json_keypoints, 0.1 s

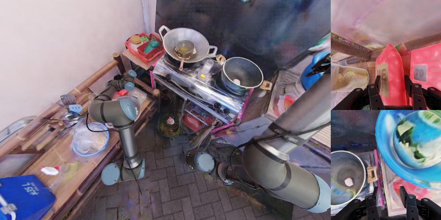R 306 -699 664, 22 -26 -94, -76 -65 0, 48. L 711 390 49, -12 73 -67, 64 -46 -61, 51. Camera 85 -8 984, 38 -9 -92, -11 -99 5
{"right": {"points": [278.7, -667.9, 777.1, 331.5, -676.8, 664.4, 279.5, -721.3, 664.3]}, "left": {"points": [725.3, 302.2, 129.6, 733.6, 373.2, 26.8, 687.8, 406.1, 70.7]}}

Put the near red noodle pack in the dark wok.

{"right": {"points": [279.1, -667.7, 777.1, 331.4, -676.9, 664.4, 279.9, -720.9, 664.4]}, "left": {"points": [719.5, 306.8, 124.9, 727.3, 377.6, 21.9, 681.5, 410.7, 66.1]}}
